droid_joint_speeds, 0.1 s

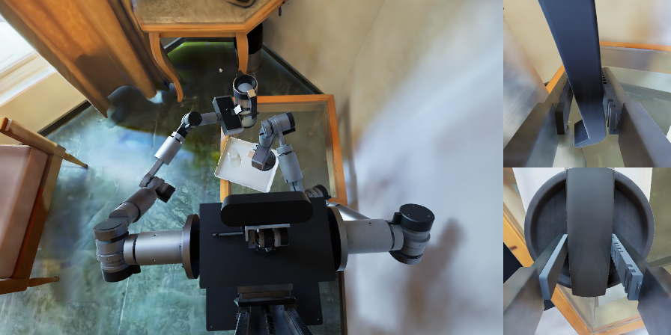R joints 136 -127 -90 -64 -28 113 -46, 360 -40 178, 2 -1 -100, 89 -46 2, 32. L joints -122 -92 128 -62 -74 41 70, 577 -12 204, 32 -87 -38, -95 -30 -11, 19. Camera -26 19 1281, 30 0 -95, -5 -100 -2

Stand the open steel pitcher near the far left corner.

[-0.29, 0.10, -0.05, 0.45, 0.04, -0.70, 0.20, 1.00, -0.06, -0.07, -0.08, 0.18, -0.11, 0.02, -0.27, 1.00]
